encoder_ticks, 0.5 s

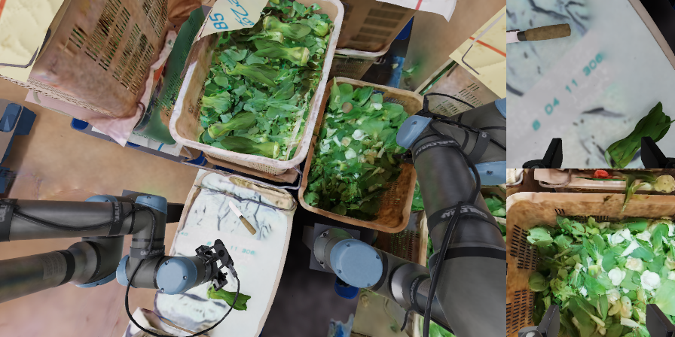R joints -103 -92 -125 -58 106 -100, 385 -530 760, 0 31 -95, 100 -6 -2, 76. L joints -171 -84 -142 -39 82 -36, -116 10 722, -12 -14 -98, -70 -69 18, 70. Camera 102 -144 1543, 16 11 -98, 17 -98 -9
882,1006,627,1389,3254,910,76,99,1091,434,1604,2979,1637,70

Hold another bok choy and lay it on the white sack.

929,1093,714,1204,3334,916,76,276,1169,597,1321,3054,1328,70
